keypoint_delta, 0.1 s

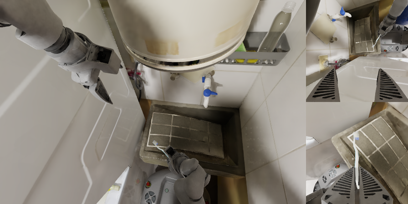R -29 920 228, -28 88 38, 75 -4 66, 10. L -187 394 347, 10 94 31, -27 33 -91, 119. Camera 978, -11 83 55, 99 14 0

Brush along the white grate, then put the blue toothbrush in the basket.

R502500505506500507497500499 L500500500501499504499501496
